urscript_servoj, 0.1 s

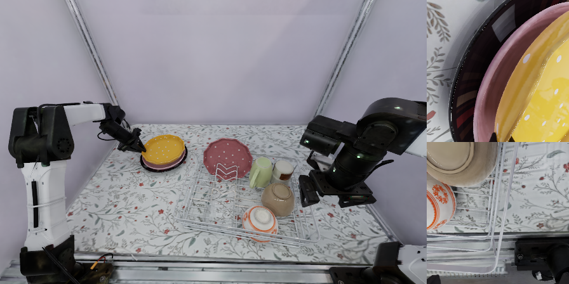R joints 46 74 72 -89 -1 46, 131 -262 190, -1 -1 -100, -1 -100 1, 94. L joints 4 131 107 -63 32 -8, 457 349 68, 9 -52 -85, 17 -83 53, 5. Camera -93 8 579, 77 2 -64, 2 -100 -1
servoj([0.7993, 1.2922, 1.2537, -1.5472, -0.0103, 0.8017]) # right
rq_move(0) # right
servoj([0.0771, 2.2908, 1.8647, -1.1000, 0.5522, -0.1321]) # left
rq_move(241) # left

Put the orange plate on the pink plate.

servoj([0.0781, 2.3094, 1.8300, -1.0686, 0.5452, -0.1134]) # left
rq_move(255) # left
